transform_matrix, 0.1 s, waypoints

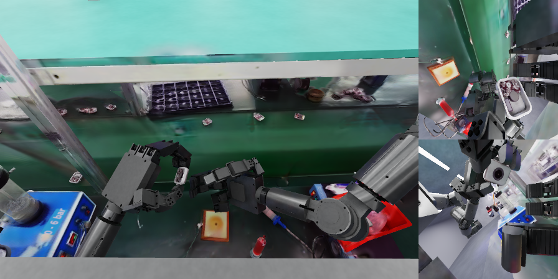R 309 21 292, -25 90 36, -17 -40 90, 72, tips -59 -51 145, -79 -134 144, -56 -154 142, -6 -90 64. L 316 77 324, 11 -69 -72, 99 -2 17, 33, tips -57 88 123, -64 135 124, -35 144 124, -11 105 32. Base. Camera 59 2 755, 66 1 -75, 0 -100 0
right matrix: -0.955 -0.165 -0.247 0.309 -0.163 -0.404 0.900 0.021 -0.248 0.900 0.359 0.292; gripper: 0.072; thumb: -0.059 -0.051 0.145; index: -0.079 -0.134 0.144; middle: -0.056 -0.154 0.142; ring: -0.006 -0.090 0.064
left matrix: 0.130 0.985 0.113 0.316 0.726 -0.017 -0.687 0.077 -0.675 0.172 -0.718 0.324; gripper: 0.033; thumb: -0.057 0.088 0.123; index: -0.064 0.135 0.124; middle: -0.035 0.144 0.124; ring: -0.011 0.105 0.032
base: 0.000 0.000 0.000

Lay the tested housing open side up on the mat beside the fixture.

right matrix: -0.952 -0.168 -0.255 0.310 -0.170 -0.403 0.899 0.021 -0.254 0.899 0.355 0.294; gripper: 0.076; thumb: -0.059 -0.052 0.145; index: -0.079 -0.133 0.144; middle: -0.056 -0.153 0.142
left matrix: 0.126 0.986 0.108 0.315 0.717 -0.015 -0.697 0.077 -0.686 0.166 -0.709 0.327; gripper: 0.030; thumb: -0.057 0.087 0.124; index: -0.064 0.134 0.124
base: 0.000 0.000 -0.001
